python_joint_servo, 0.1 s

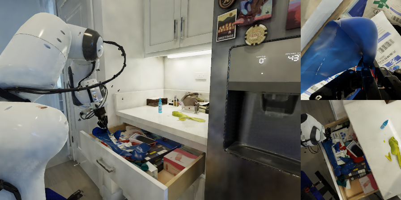R joints 17 35 15 -100 -31 133 116, 601 309 -60, 17 -17 -97, 90 42 8, 9. Camera -112 -374 293, 89 43 -16, 44 -90 0
arm.servo_j([0.301, 0.602, 0.265, -1.753, -0.543, 2.322, 2.017])
arm.gripper.move(0.009)

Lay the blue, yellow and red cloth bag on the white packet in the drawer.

arm.servo_j([0.322, 0.707, 0.246, -1.660, -0.559, 2.354, 2.035])
arm.gripper.move(0.000)
